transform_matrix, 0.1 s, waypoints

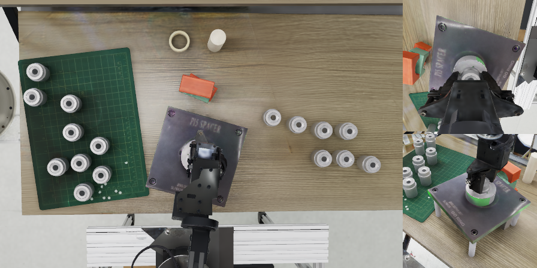R 234 -29 127, -1 -1 -100, -100 1 1, 32. Camera 311 2 866, -5 -5 -100, -1 -100 5
matrix: -0.012 -1.000 -0.008 0.234 -1.000 0.012 -0.008 -0.029 0.008 0.008 -1.000 0.127; gripper: 0.032

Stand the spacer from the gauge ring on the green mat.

matrix: -0.012 -1.000 0.003 0.236 -1.000 0.012 -0.008 -0.030 0.008 -0.003 -1.000 0.154; gripper: 0.000
